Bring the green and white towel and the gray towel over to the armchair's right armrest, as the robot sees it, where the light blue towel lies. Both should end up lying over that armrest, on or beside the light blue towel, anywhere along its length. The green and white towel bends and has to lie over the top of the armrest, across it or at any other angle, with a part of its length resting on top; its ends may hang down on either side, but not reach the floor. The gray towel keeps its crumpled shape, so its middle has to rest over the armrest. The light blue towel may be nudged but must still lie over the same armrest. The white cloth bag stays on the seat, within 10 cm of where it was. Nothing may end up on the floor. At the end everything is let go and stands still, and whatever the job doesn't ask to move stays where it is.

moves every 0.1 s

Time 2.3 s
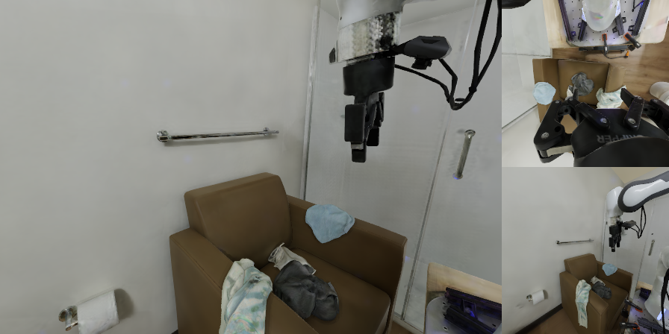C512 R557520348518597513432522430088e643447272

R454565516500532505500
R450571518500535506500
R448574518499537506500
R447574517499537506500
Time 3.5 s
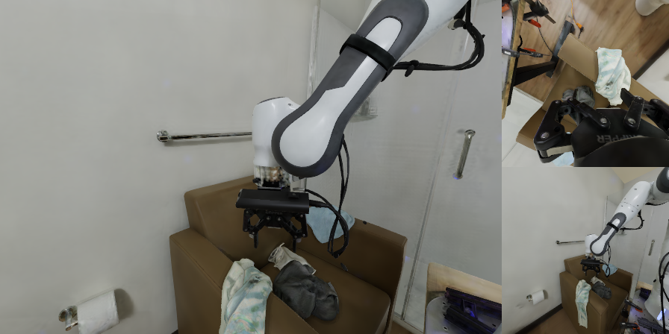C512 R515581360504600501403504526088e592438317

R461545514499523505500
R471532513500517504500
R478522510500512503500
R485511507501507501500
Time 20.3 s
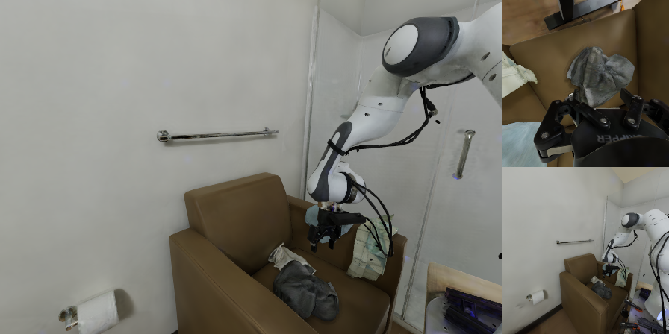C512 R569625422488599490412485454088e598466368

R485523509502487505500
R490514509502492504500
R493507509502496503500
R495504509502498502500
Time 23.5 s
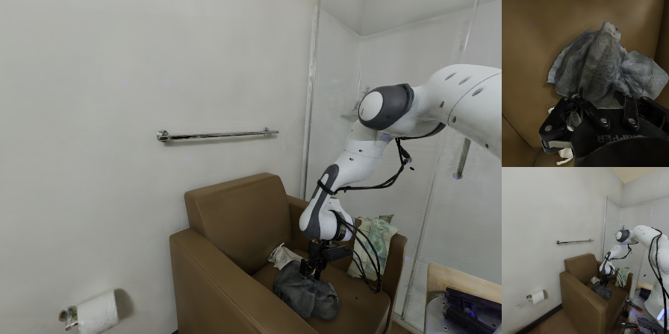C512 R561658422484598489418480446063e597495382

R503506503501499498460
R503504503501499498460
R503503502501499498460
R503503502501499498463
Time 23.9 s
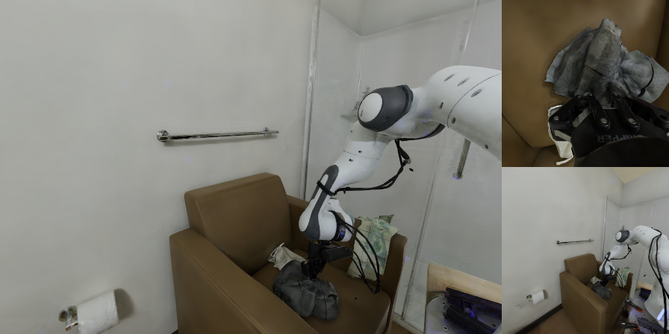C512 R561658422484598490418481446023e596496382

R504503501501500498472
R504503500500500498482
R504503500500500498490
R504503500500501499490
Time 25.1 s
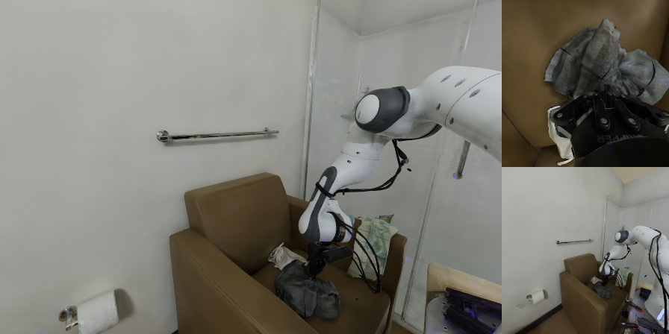C512 R562659423486599490418483445010e595495382

R500466499
R500446498
R500421497
R499402494
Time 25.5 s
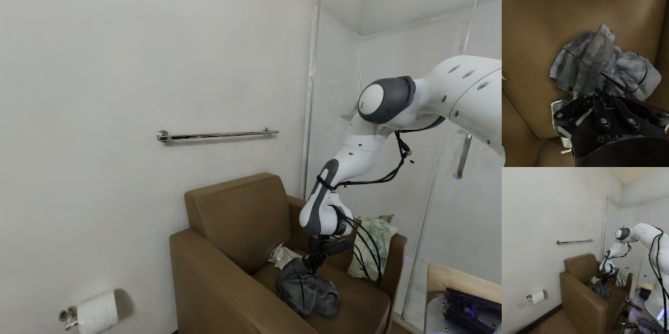C512 R562650425487599493418485445010e595488379

R499390489
R499385484497499501491
R500385481496499501491
R499387478496499502491
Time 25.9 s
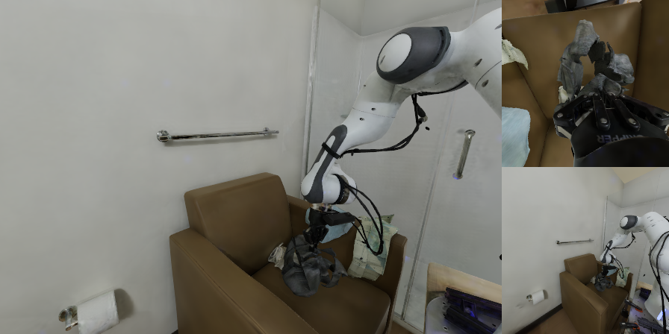C512 R562622427487599493418485445010e598467368

R501389480497499502491
R503391482497499501491
R509394489
R513397494
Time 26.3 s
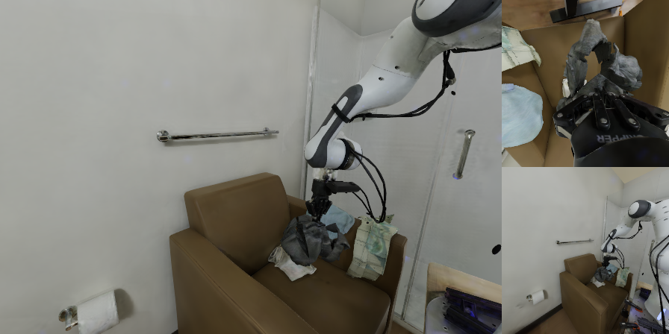C512 R564593428487599492417485446010e602450352

R520404505498497501491
R526410515499494501491
R534422530499486501491
R540433540500479500491
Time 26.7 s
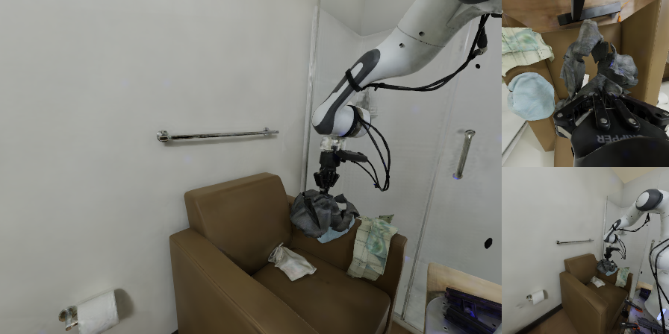C512 R572569436487599492420485442010e606443342

R546450551500476499491
R549463557500475499491
R549477563499475499491
R549487568498475499491
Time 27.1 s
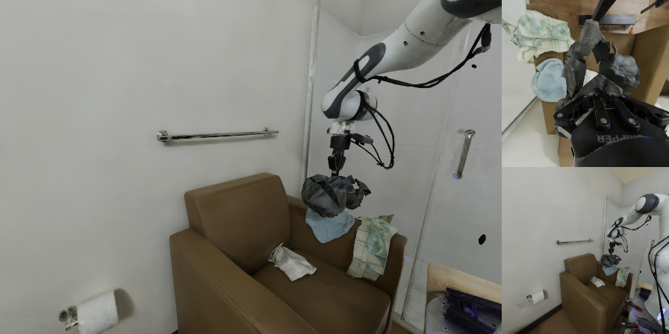C512 R589557453491599492433488426010e610447348

R548492572498476499491
R548493574498476499491
R546493574499476500491
R546493573499476500491
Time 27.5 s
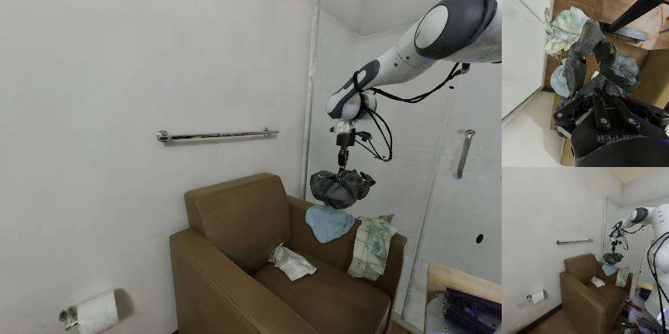C512 R603557471495600491447490416010e613457361

R539502564499480501491
R533511557499483501491
R519526539499487501491
R508536525499491502491
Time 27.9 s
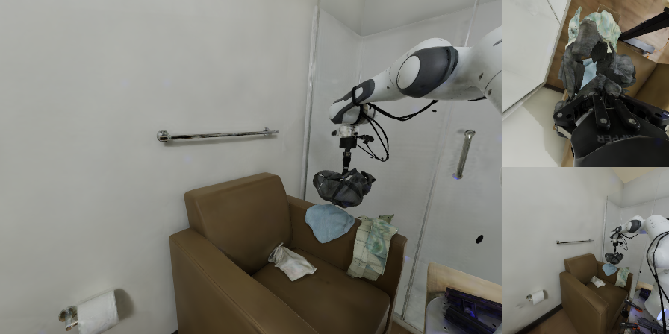C512 R615564488498600491461491408010e616475375

R500536513499494502491
R497531508500495502491
R497524508501496502491
R497521507501496501491
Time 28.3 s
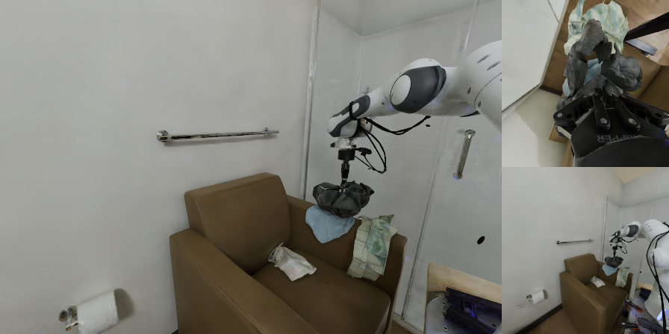C512 R616578489497599489462488408010e617483380

R497520506502496501491
R497522506502496501491
R496517505502496501491
R496512504501496501491
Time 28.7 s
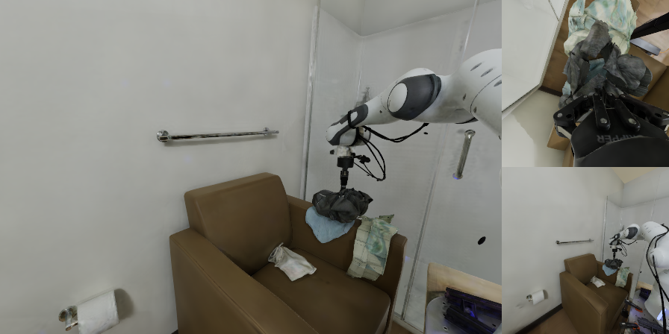C512 R616587490498599489462489408010e617487381

R496502503501496502491
R497495504501496502491
R497491504501496502491
R497490504501496502491
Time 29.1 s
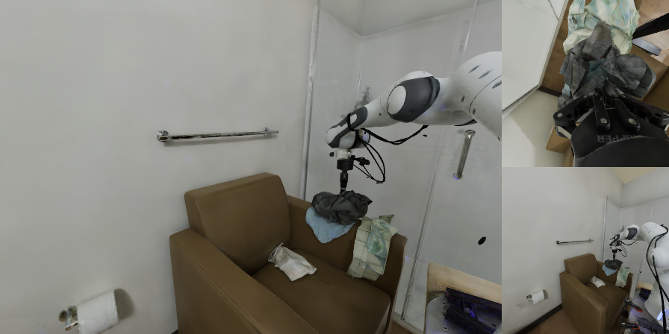C512 R616589490498599489462489408010e617488382

R497491504501496502491
R497491504501496502491
R497492503501497501491
R497494501
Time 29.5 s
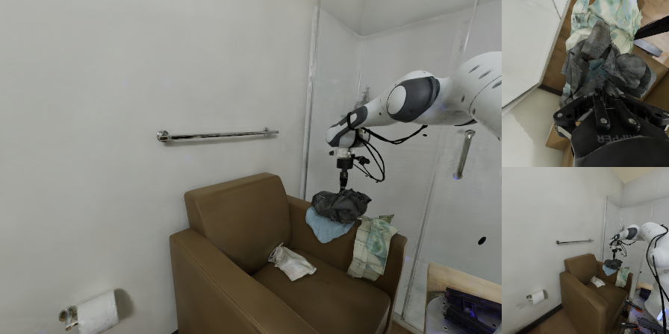C512 R616587491498599490465490407010e617488382

R497496499
R498497498
R500498498
R501498497
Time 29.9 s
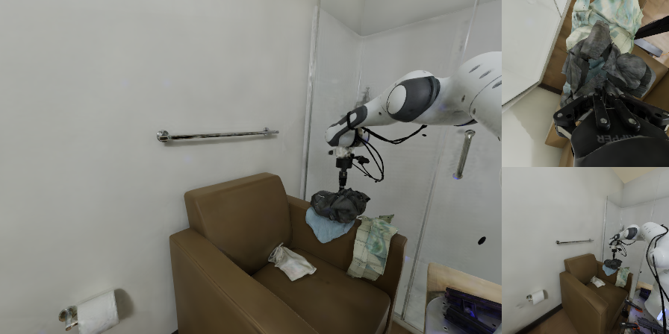C512 R615587491497600491466490407010e617488382

R501498497
R501499497
R500499497
R500499497
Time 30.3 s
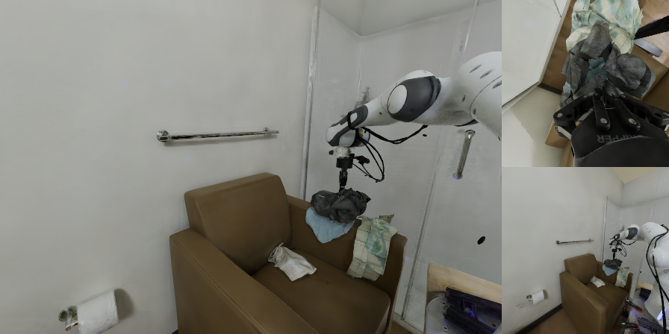C512 R615587491497599490466490407010e617488381

R500499498
R500499498
hold
hold
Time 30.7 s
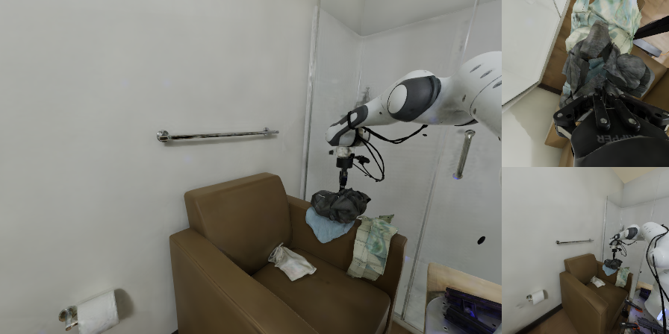C512 R615586491497599490466490407010e617488381

hold
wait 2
R500500499500500500526
R500499499500500500526
R500499499500500500525
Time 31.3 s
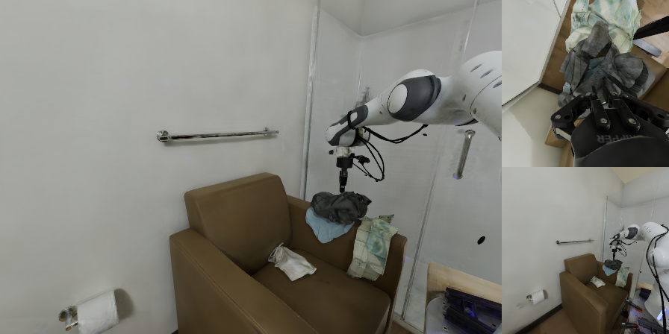C512 R615586491497599490466490407024e617488381

R500500499500500500515
R500495499500501500508
R501489499
R502472497500501500506
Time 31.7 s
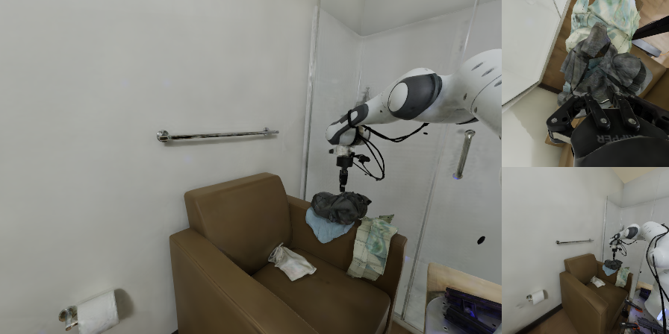C512 R615584491497599490466490407038e617486381

R503458494
R505446486501504500516
R507441479502507500512
R510444466504514499530
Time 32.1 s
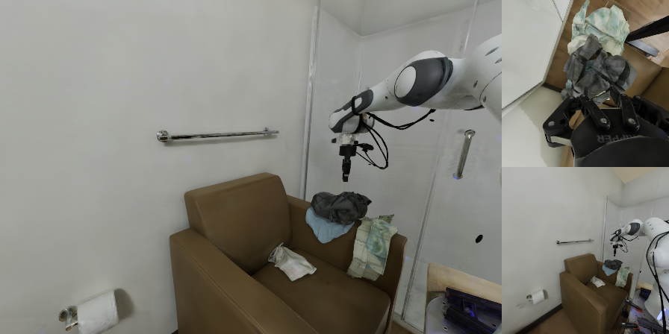C512 R617569489498600492463492408053e618476376

R511449455505519498521
R510460454506520498530
R510470455506519498523
R507481465506515499518
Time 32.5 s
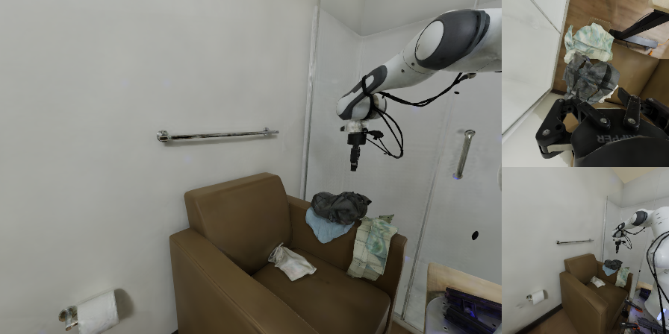C512 R621555477501600496448496415082e618460364

R504489475505512500508
R501496488504508501500
R500500497504506501500
R499502504504504501500
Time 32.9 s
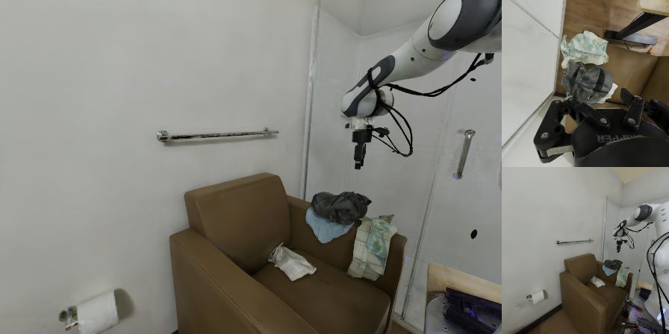C512 R622553470502600497443498418088e617453357

R499502507504504501500
R499501509504503501500
R499500509503503501500
R499500507503502501500
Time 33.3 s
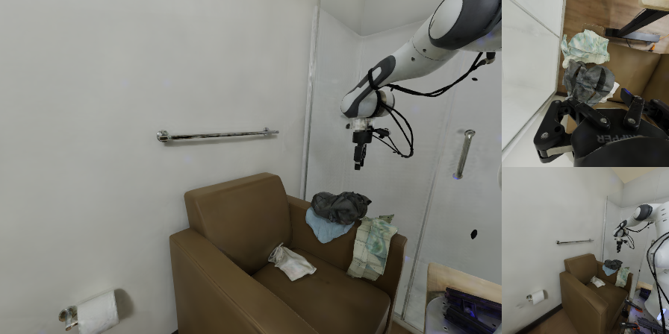C512 R622554471501600499442499419088e617453357

R499500506
R498500504
R499500502
R499501501
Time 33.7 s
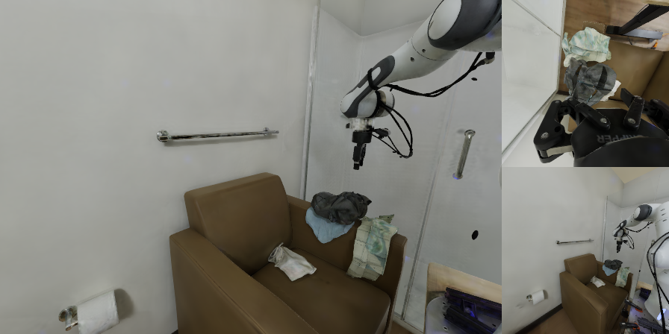C512 R622553472501600500441500419088e617453357

hold
hold
hold
hold
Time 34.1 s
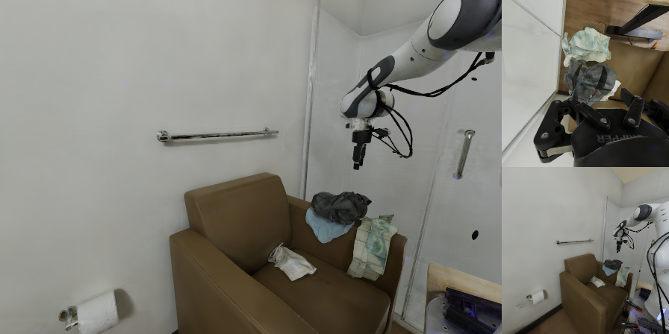C512 R622553472501600500441500419088e617453357

hold
hold
hold
hold
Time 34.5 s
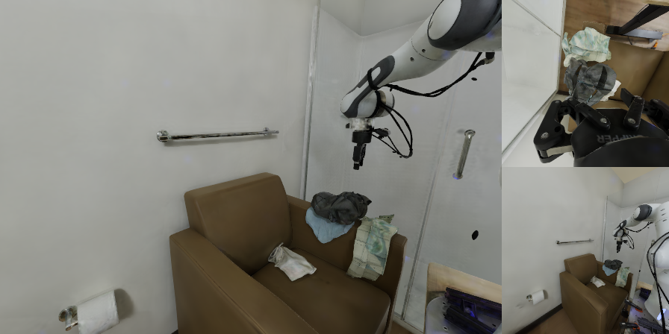C512 R622553472501600500441500419088e617453357

hold
hold
hold
hold
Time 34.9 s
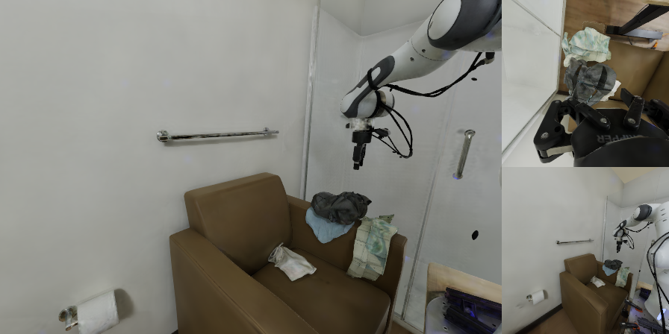C512 R622554472501600500441500419088e617453357

done
